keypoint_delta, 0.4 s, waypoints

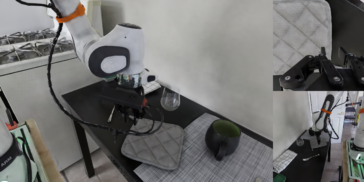R -20 435 476, 0 100 0, -92 0 38, 30. Camera 507, 0 54 84, 100 0 0

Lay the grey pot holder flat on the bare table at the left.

R494560498505500500495499499
